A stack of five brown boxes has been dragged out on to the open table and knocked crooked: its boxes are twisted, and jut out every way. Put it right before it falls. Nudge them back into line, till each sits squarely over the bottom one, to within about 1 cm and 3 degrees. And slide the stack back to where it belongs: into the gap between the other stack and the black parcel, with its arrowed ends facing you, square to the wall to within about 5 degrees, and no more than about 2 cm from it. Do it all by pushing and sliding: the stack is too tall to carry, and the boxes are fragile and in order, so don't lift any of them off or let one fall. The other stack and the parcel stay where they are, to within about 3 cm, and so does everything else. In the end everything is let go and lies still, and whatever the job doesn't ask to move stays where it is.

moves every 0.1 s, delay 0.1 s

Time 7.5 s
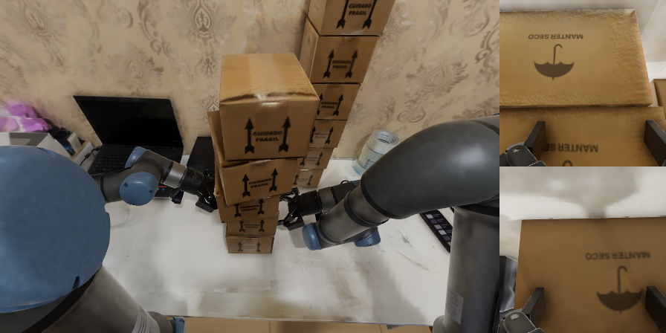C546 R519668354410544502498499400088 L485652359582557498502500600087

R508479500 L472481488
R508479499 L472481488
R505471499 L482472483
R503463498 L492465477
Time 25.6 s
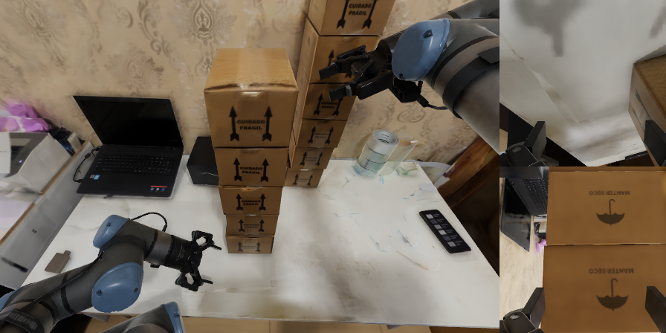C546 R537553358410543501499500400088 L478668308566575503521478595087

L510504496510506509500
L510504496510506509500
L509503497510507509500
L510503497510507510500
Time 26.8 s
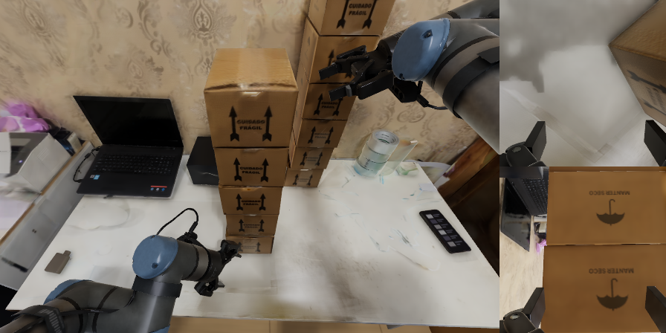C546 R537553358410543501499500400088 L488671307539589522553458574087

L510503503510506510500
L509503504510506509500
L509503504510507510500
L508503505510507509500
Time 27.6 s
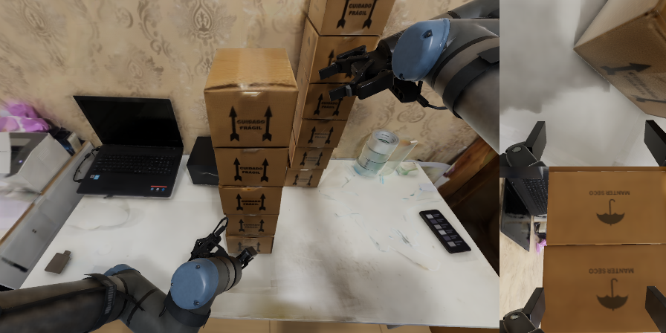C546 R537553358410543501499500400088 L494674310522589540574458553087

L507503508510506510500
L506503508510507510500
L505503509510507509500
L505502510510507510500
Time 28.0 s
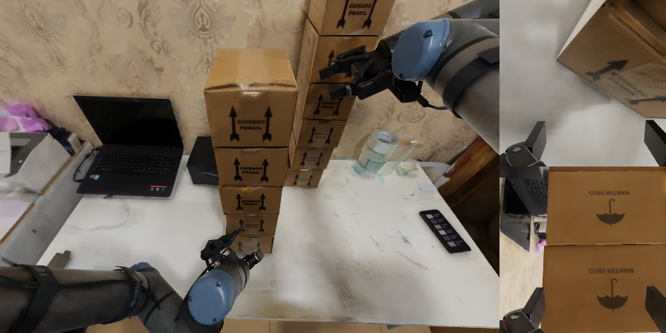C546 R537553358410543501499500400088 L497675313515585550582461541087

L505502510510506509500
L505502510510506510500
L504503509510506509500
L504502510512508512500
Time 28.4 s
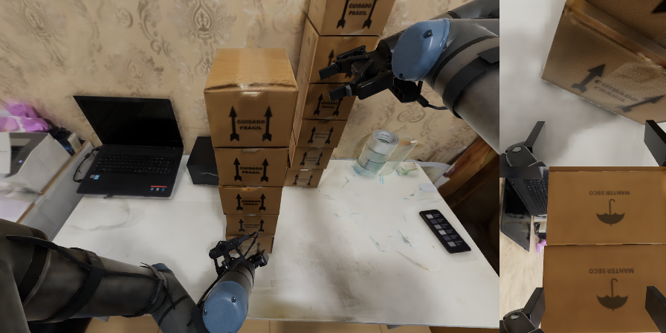C546 R537553358410543501499500400088 L498675317510580560589467530087

L504502510514509513500
L504502511515510515500
L503502510515509515500
L502502511515509515500
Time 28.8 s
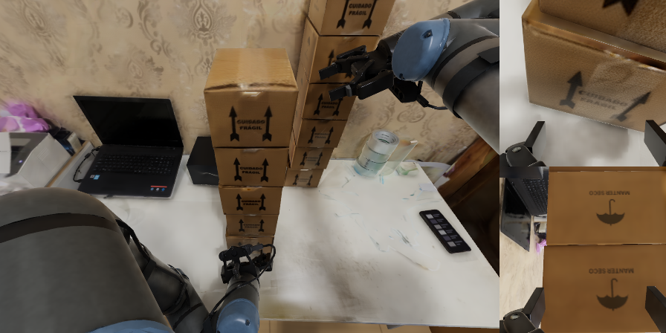C546 R537553358410543501499500400088 L500676321505569572596478515087

L502502510515509515500
L502502511515510514500
L503502510515510515500
L501502510509506509500
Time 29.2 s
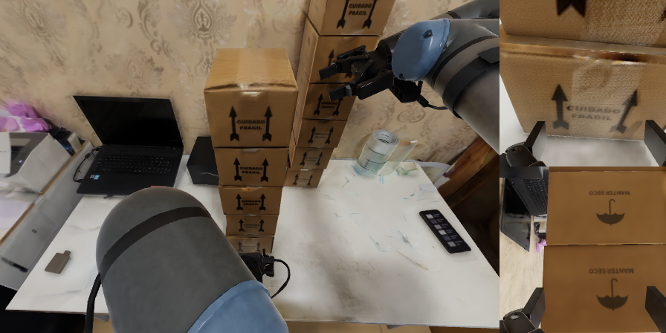C546 R537553358410543501499500400088 L501676325503555584600494500087

L501501508504502505500
L500500509
L501500510
L500500512
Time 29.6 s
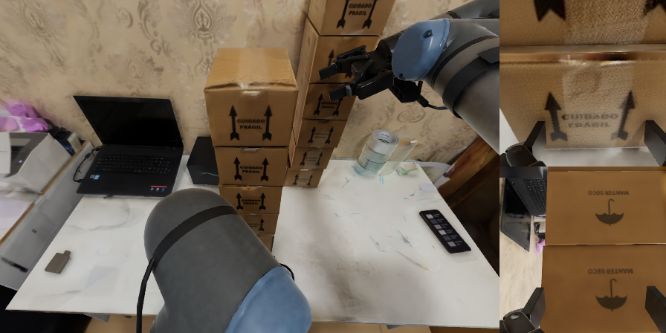C546 R537553358410543501499500400088 L501677328503550587600500497087

L500500512
L500500511
L500500511
L500501511
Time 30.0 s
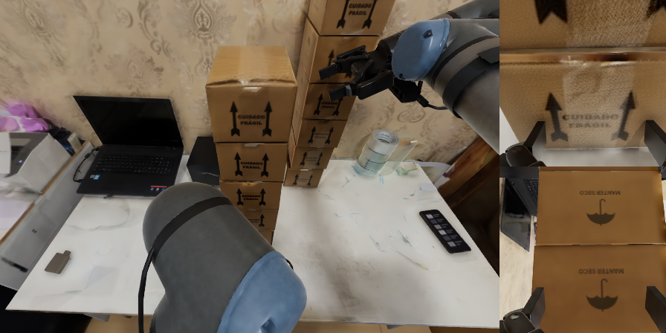C546 R537553358410543501499500400088 L501677332502550587600500497087

L500501512
L500501511
L501500511
L501500509
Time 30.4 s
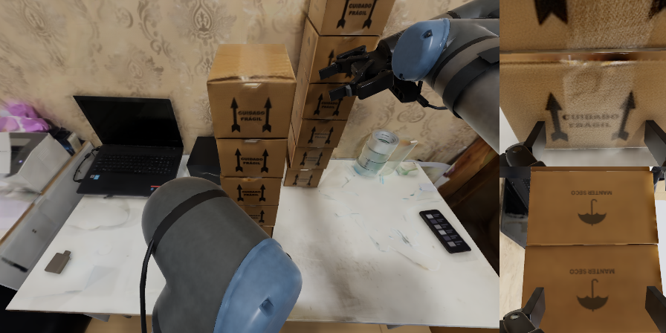C546 R537553358410543501499500400088 L501677336502550587600500497087

L500501510
L500500510
L500500512
L501500511
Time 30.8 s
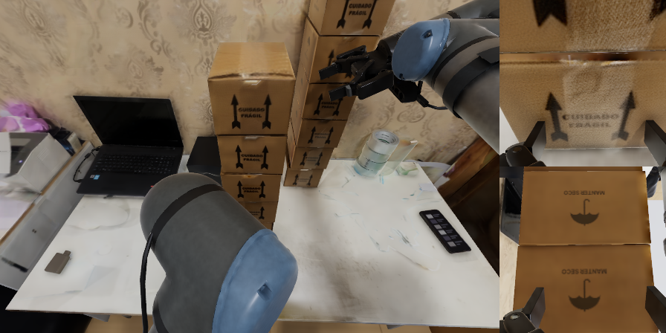C546 R537553358410543501499500400088 L502677339502550587600500497087

L500500511
L500500511
L500501512
L501501512
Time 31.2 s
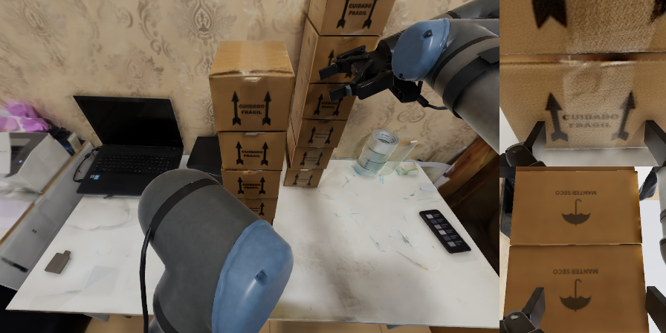C546 R537553358410543501499500400088 L502677343503550587600500497087

L501501511
L500501511
L500501509
L500500509
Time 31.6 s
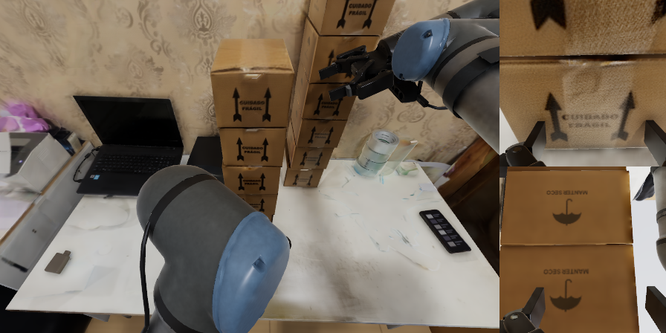C546 R537553358410543501499500400088 L502677347503550587600500497087

L500501509
L500501512
L500500512
L500500512
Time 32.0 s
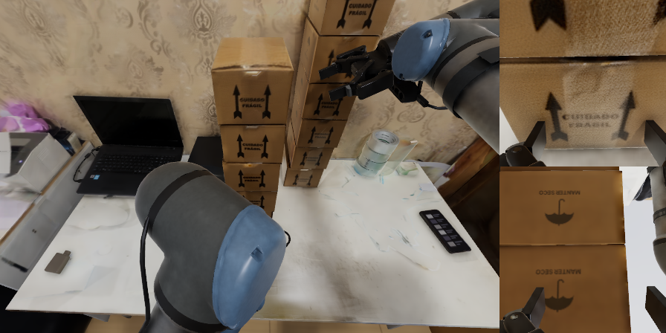C546 R537553358410543501499500400088 L502677351503550587600500497087

L500501511
L501500511
L501501511
L500501511
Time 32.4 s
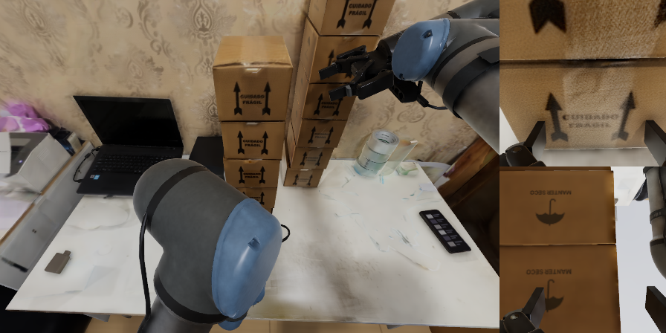C546 R537553358410543501499500400088 L502677355502550587600500497087

L500501512
L500501509
L500501509
L500501509
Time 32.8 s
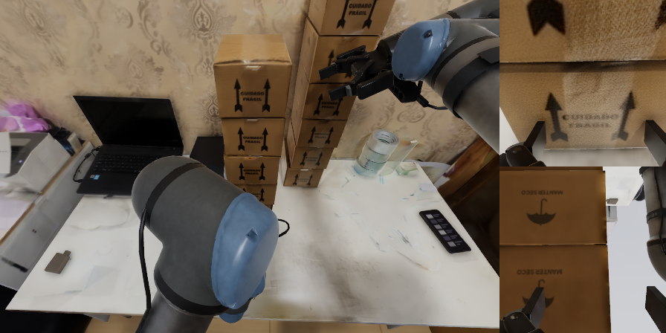C546 R537553358410543501499500400088 L503677358503550587600500497087

L500501512
L500501512
L500501512
L500501511
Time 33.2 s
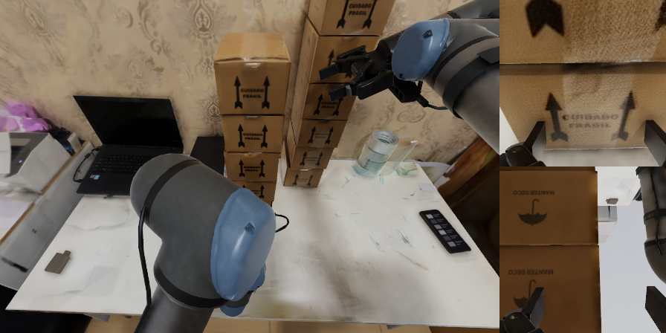C546 R537553358410543501499500400088 L503677362503550587600500497087

L500501511
L500501511
L500501511
L500501511
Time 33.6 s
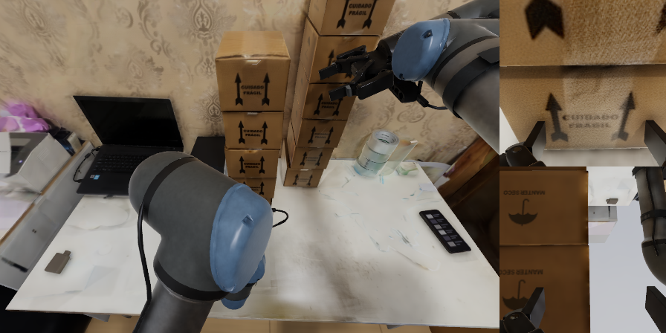C546 R537553358410543501499500400088 L503676366503550587600500497087

L500501509
L500501509
L500501510
L500502512
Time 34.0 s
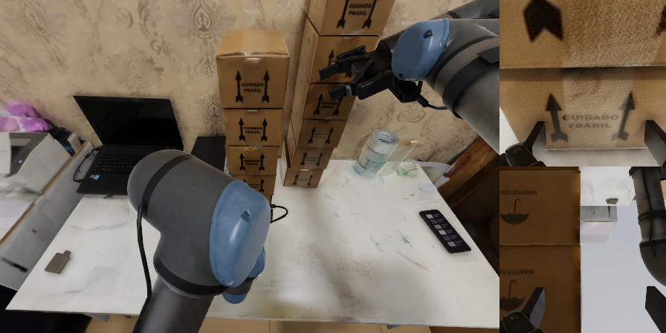C546 R537553358410543501499500400088 L503676370503550587600500497087

L500502512
L500502511
L500501511
L500501511
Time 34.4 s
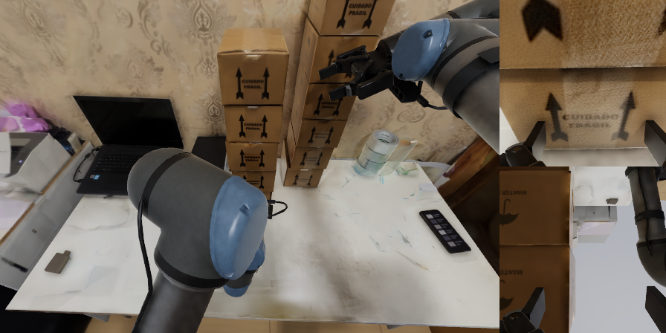C546 R537553358410543501499500400088 L503677374503550587600500497087

L501501511
L500501511
L500501511
L500501509
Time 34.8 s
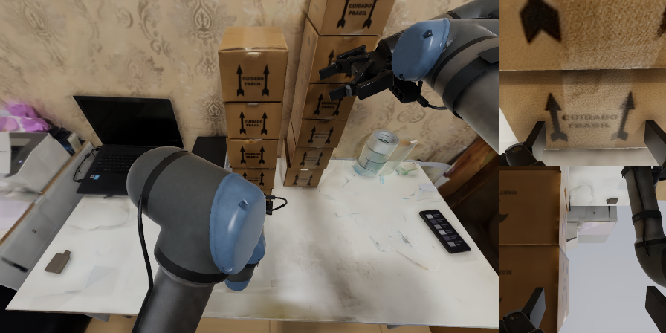C546 R537553358410543501499500400088 L503676378503550587600500497087

L500501509
L500501510
L500501512
L500502511
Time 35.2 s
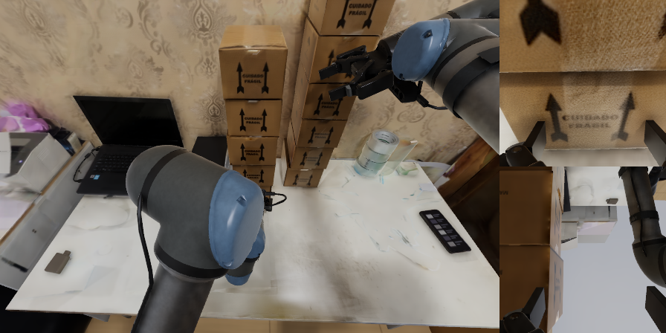C546 R537553358410543501499500400088 L503676381502550587600500497087

L500502511
L500502511
L500501512
L500501511
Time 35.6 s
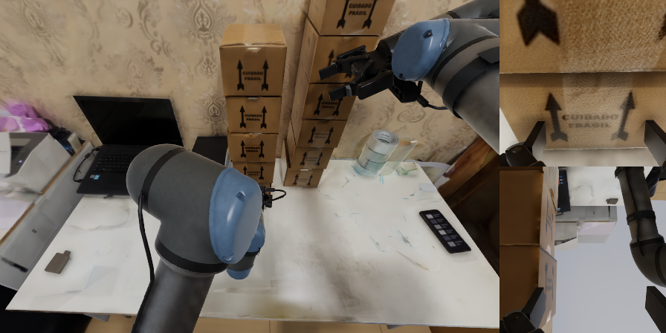C546 R537553358410543501499500400088 L504677385503550587600500497087

L500501511
L500501511
L500501510
L500501509
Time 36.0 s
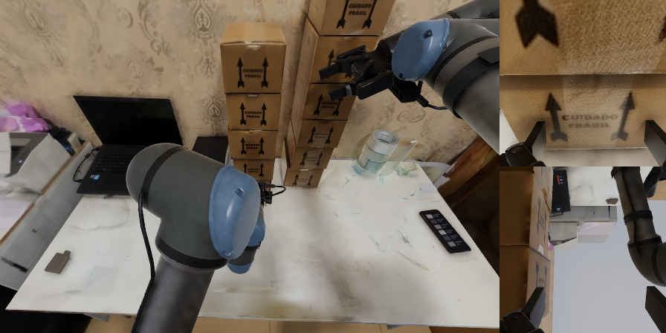C546 R537553358410543501499500400088 L504676389503550587600500497087

L500502509
L500502510
L500502510
L500501509
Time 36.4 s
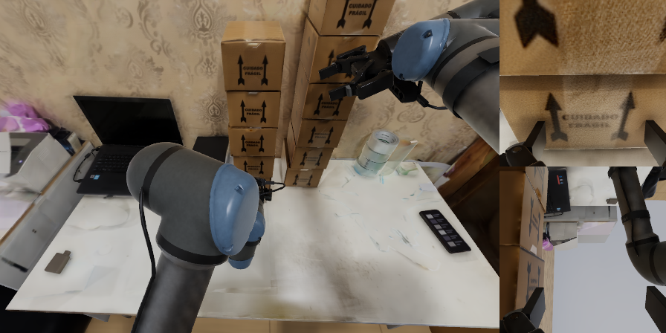C546 R537553358410543501499500400088 L504677393503550587600500497087

L500501508
L500501507
L500501506
L500501506
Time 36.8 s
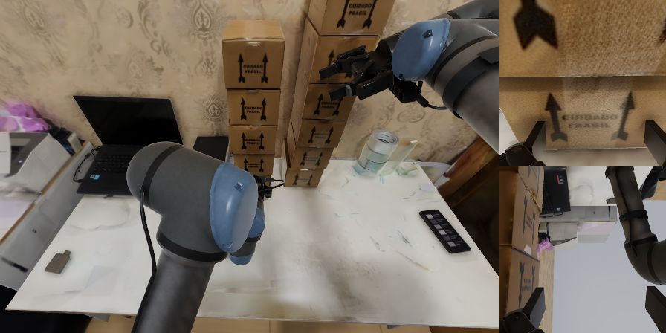C546 R537553358410543501499500400088 L504676395502550587600500497087

L500501505
L500502505
L500502504
L500502504
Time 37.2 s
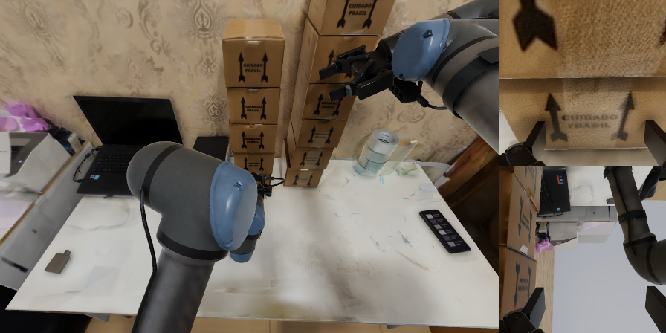C546 R537553358410543501499500400088 L504676397502550587600500497087

L500501504
L500501503
L499501503
L499501503
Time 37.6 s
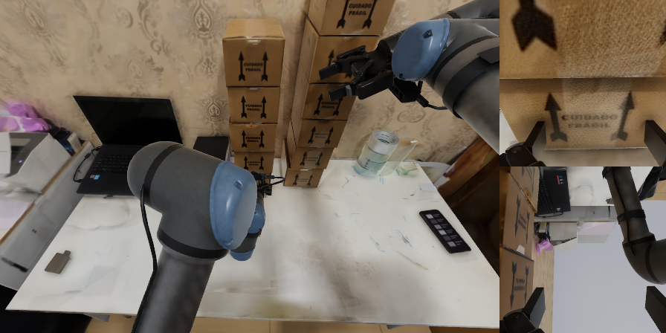C546 R537553358410543501499500400088 L504676398502550587600500497087

L499501504
L500502503
L500502503
L500502503
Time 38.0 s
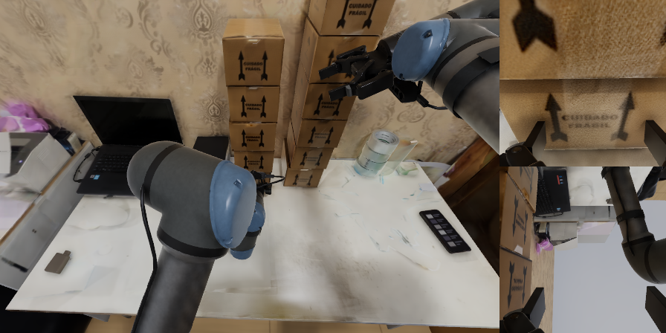C546 R537553358410543501499500400088 L504676399502550587600500497087

L500501503
L500501503
L500501502
L500501502
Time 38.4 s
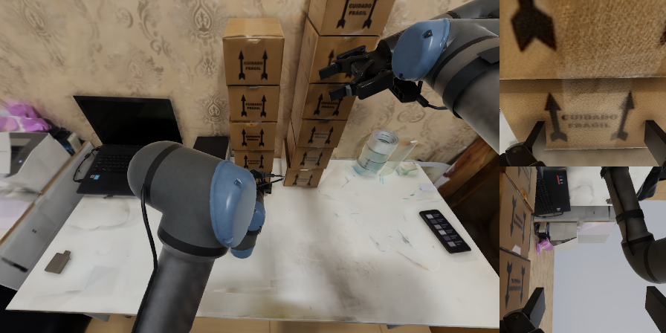C546 R537553358410543501499500400088 L504676400502550587600500497087

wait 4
L499500498
L499498496
L500482491
L501464488
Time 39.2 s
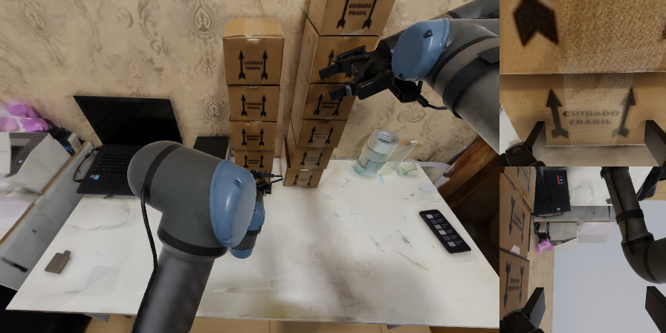C546 R537553358410543501499500400088 L504676400502550586600501497087

L502452485
L501453485
L501455489
L501457493
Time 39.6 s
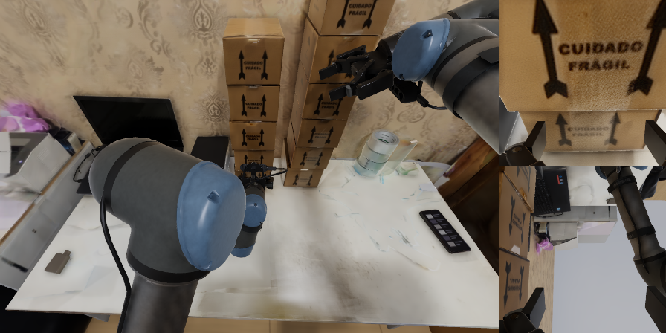C546 R537553358410543501499500400088 L504662395502550586600501497087

L501473503
L501488510
L501499516
L501499512
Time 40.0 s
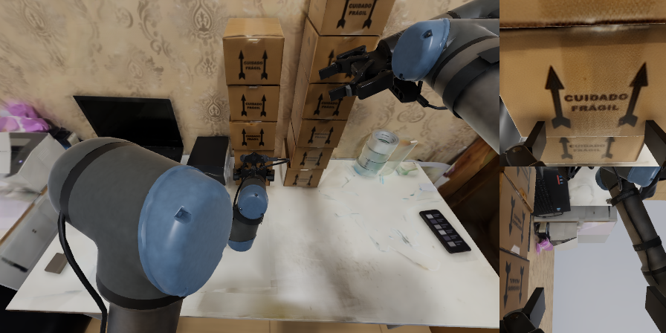C546 R537553358410543501499500400088 L505653396502550587600500497087

L501500509
L501500506
L500500505
L500500503
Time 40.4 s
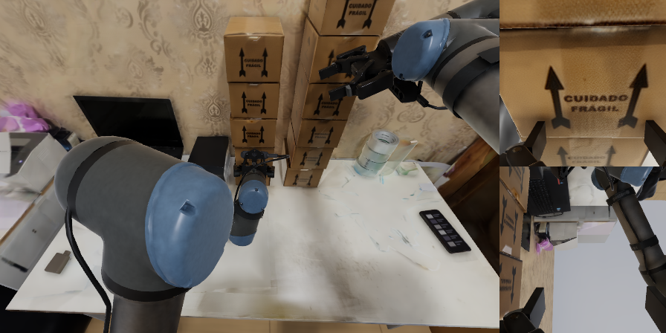C546 R537553358410543501499500400088 L505653400502550587600500497087

L500498499
L500496497
L499477494
L499459494
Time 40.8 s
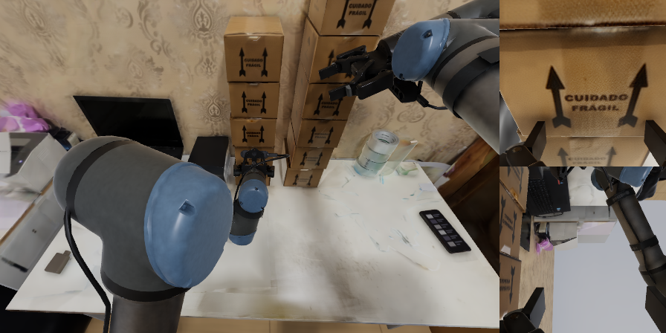C546 R537553358410543501499500400088 L505653400502550587600501497087

L498445493
L498446494
L499446494
L499446494
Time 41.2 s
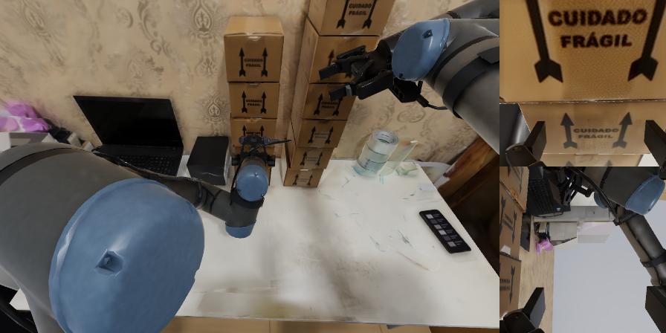C546 R537553358410543501499500400088 L504635398502550586600501497087

L500464497
L500482500
L501498503
L500500503
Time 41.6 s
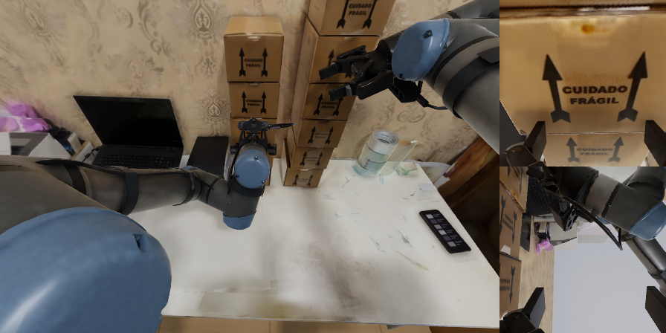C546 R537553358410543501499500400088 L504624397502550587600501497087

L500500503
L500500503
L500499503
L500500502
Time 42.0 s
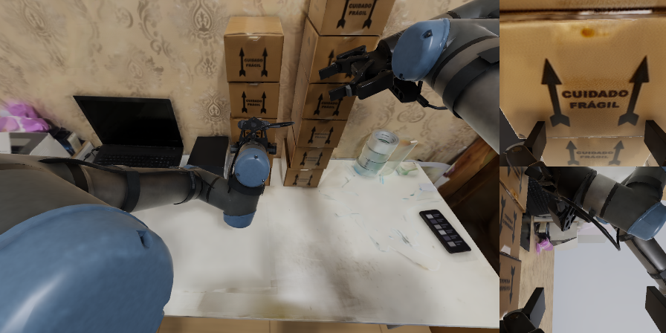C546 R537553358410543501499500400088 L504624398502550587600500497087

L500500502
L501500502
L501500503
L501500503
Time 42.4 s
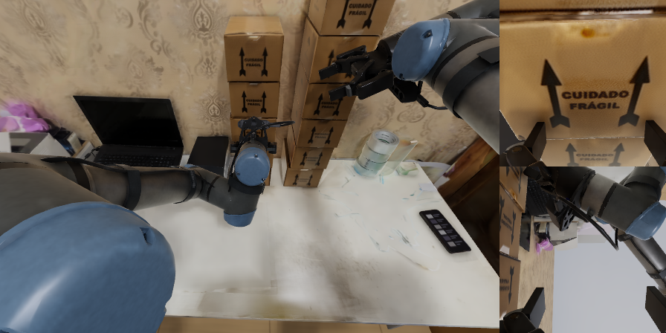C546 R537553358410543501499500400088 L504624399502550587600500497087

L500500503
hold
L500500501
L500500501
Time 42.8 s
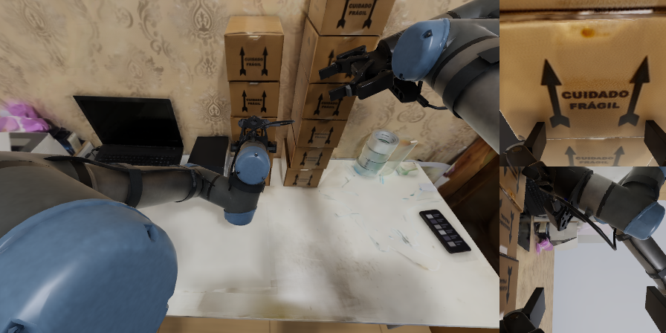C546 R537553358410543501499500400088 L504624400502550587600500497087

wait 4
L500487480
L500475460
L500464444
L499464444
L499476464
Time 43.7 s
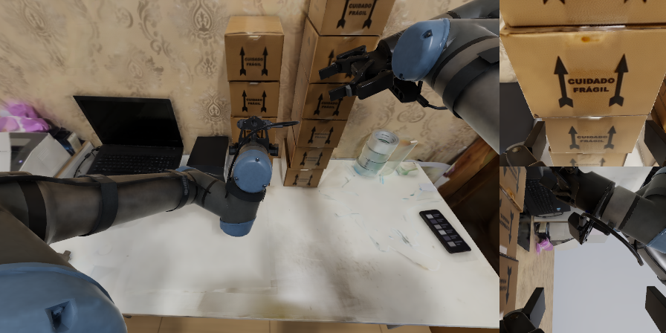C546 R537553358410543501499500400088 L504615387502550587600501497087

L500489483
hold
hold
hold
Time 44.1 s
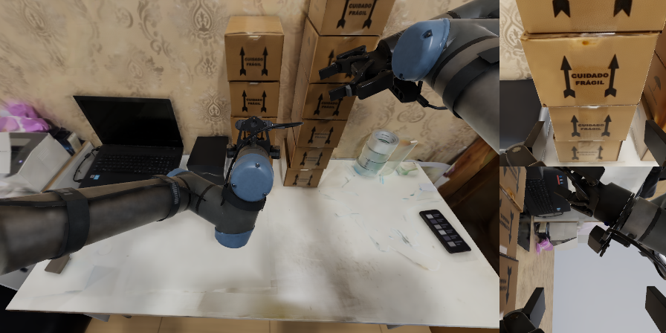C546 R537553358410543501499500400088 L504611380502550587600501497087

hold
hold
hold
hold
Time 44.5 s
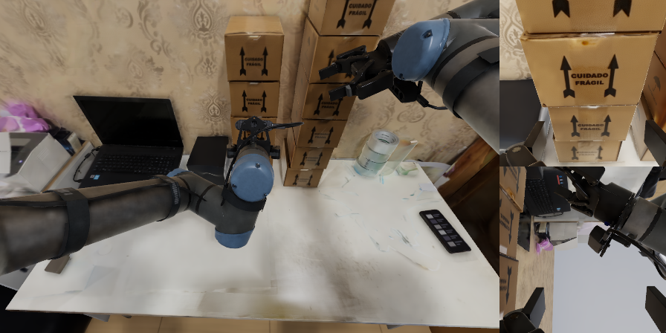C546 R537553358410543501499500400088 L504611380502550587600501497087

hold
hold
hold
hold
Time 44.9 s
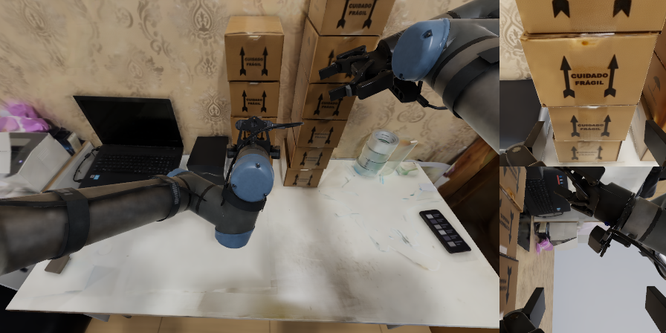C546 R537553358410543501499500400088 L504611380502550587600500497087

hold
hold
hold
hold
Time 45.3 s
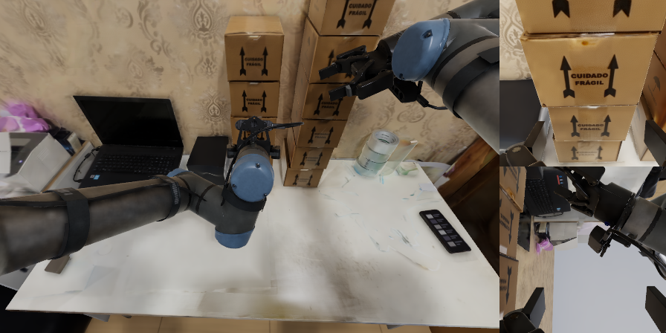C546 R537553358410543501499500400088 L504611380502550587600500497087

done
